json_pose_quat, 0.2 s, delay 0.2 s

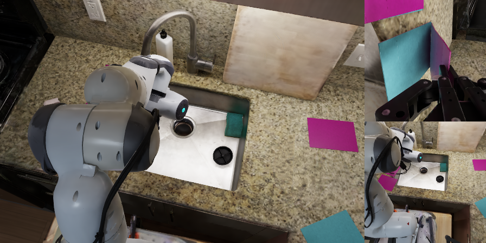R 608 151 85, 48 77 -42, 18 38 91, 2. Camera -3 -165 1023, 46 5 -89, 12 -99 0
{"arm": {"position": [0.608, 0.151, 0.085], "rotation": [0.158, 0.211, 0.817, 0.513], "gripper": 0.002}}

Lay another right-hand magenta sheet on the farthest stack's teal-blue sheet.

{"arm": {"position": [0.600, 0.141, 0.056], "rotation": [0.159, 0.212, 0.816, 0.513], "gripper": 0.000}}
